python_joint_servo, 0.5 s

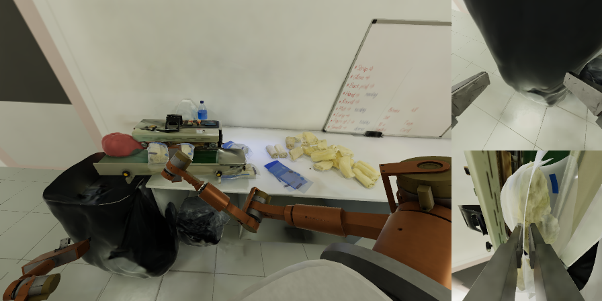R joints 155 -109 -105 -67 -37 80 139, 762 -63 209, 87 -22 -44, -43 11 -90, 4. L joints 72 97 -94 -82 9 44 -16, 667 467 -84, 76 0 -65, 0 -100 0, 84. Base. Head -23 34. Camera 109 -23 691, 74 -35 -57, -40 -92 3
right.servo_j([2.703, -1.897, -1.826, -1.177, -0.653, 1.404, 2.421])
right.gripper.move(0.004)
left.servo_j([1.251, 1.698, -1.645, -1.433, 0.163, 0.769, -0.286])
left.gripper.move(0.084)
base.move(0.000, 0.000, 0.000)
head.move(-0.407, 0.600)

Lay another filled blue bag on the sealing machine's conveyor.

right.servo_j([2.667, -1.901, -1.919, -1.297, -0.653, 1.521, 2.439])
right.gripper.move(0.058)
